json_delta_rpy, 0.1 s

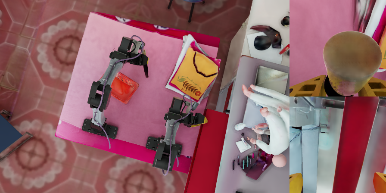R 175 -349 127, 9 -96 -26, 14 -25 96, 69. L 428 42 122, 27 -66 -70, -13 -74 66, 27. Camera -100 -104 1957, 18 5 -98, 27 -96 0

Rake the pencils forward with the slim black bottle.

{"right": {"position": {"x": 1.1, "y": 5.5, "z": 2.6}, "rotation": {"roll": 0.3, "pitch": -0.7, "yaw": 0.1}, "grip": 0.75}, "left": {"position": {"x": -7.4, "y": -10.5, "z": 2.2}, "rotation": {"roll": -0.6, "pitch": 2.9, "yaw": 0.1}, "grip": 0.22}}
